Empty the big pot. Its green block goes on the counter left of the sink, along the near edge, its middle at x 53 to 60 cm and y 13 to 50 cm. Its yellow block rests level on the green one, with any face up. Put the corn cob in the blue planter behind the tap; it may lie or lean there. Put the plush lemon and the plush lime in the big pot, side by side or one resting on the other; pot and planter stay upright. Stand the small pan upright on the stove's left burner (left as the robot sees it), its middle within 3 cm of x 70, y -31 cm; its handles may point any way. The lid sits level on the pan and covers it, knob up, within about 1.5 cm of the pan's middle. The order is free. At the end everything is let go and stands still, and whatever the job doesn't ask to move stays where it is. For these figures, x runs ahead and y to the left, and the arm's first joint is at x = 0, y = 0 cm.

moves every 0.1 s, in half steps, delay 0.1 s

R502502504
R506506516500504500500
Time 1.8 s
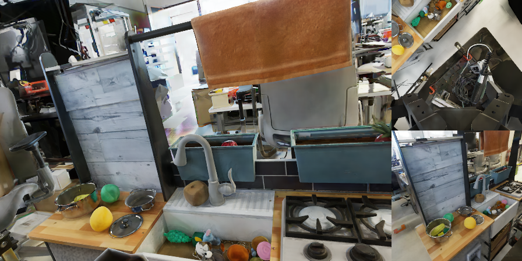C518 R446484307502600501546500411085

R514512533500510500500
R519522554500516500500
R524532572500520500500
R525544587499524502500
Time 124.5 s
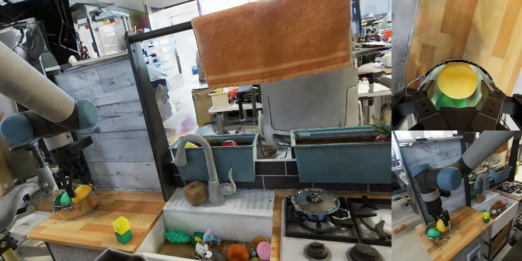C518 R383587418506600495493496400070

R499458502
R501456503
R501456503
R499456502
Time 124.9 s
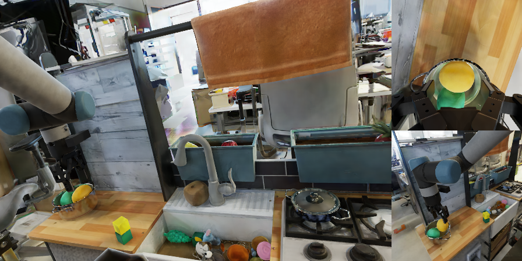C518 R383582418506600495493495400070

R499456502
R501456503
R501468503
R501478503
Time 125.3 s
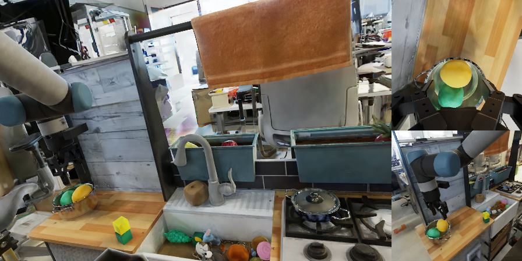C518 R383576418506600495493495400070

R499486504
R499488504
R501492503
R500496500
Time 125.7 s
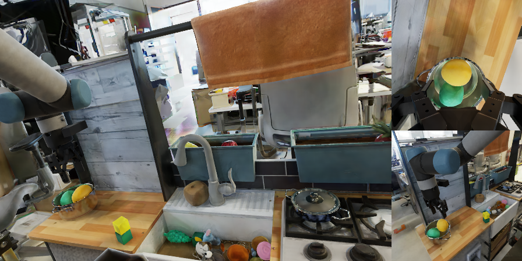C518 R383575418506600495493496400070

hold
hold
hold
hold
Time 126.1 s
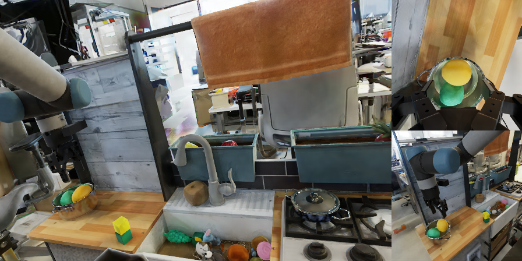C518 R383574418506600495493496400070

hold
hold
hold
hold
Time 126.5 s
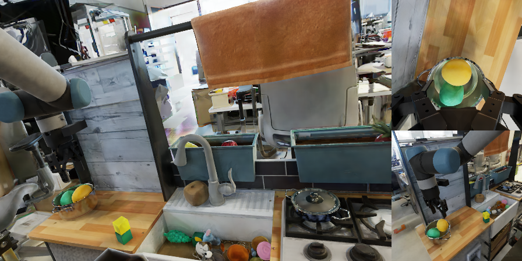C518 R383574418506600495493496400070

hold
hold
hold
hold
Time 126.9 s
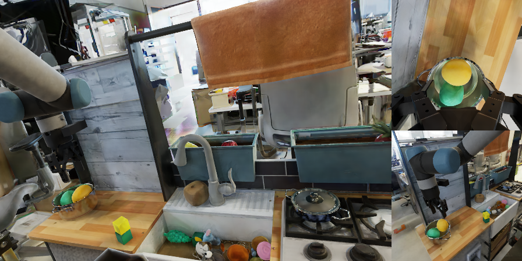C518 R383574418506600495493496400070

hold
hold
hold
hold
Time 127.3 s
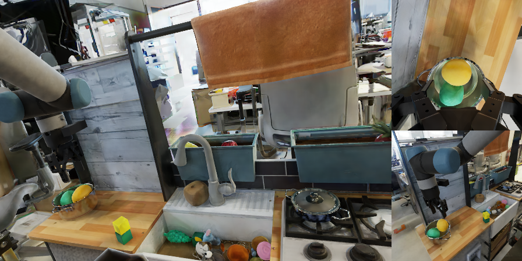C518 R383574418506600495493496400070

done
